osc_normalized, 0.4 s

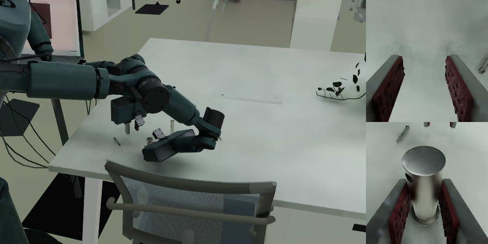R 399 -56 37, -36 79 -50, 91 41 0, 19. L 364 72 34, -7 22 -97, -95 -33 0, 29. Camera 181 -1015 754, 27 80 -54, 95 -32 0

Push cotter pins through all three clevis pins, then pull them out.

[0.000, 0.000, 0.000, 0.000, 0.000, 0.000, 1.00, -0.090, -0.039, 0.033, 0.081, 0.029, -0.059, 0.35]
